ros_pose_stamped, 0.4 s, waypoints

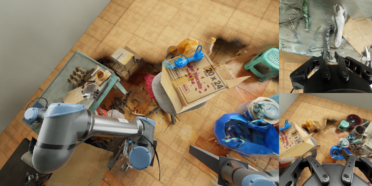R 379 -349 527, 47 -3 -88, -2 -100 2, 87. L 92 928 77, 0 0 -100, 100 -9 0, 42. Camera 173 242 1047, 22 15 -96, 21 -97 -11
right_pose: {position: {x: 0.3795, y: -0.3485, z: 0.5274}, orientation: {x: 0.970, y: -0.007, z: 0.243, w: 0.012}}
right_gripper: {position: 0.0874}
left_pose: {position: {x: 0.0916, y: 0.9284, z: 0.0767}, orientation: {x: 0.739, y: 0.673, z: 0.002, w: 0.000}}
left_gripper: {position: 0.0419}

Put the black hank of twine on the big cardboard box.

left_pose: {position: {x: 0.0910, y: 0.9275, z: 0.0161}, orientation: {x: 0.728, y: 0.685, z: 0.001, w: 0.001}}
left_gripper: {position: 0.0423}
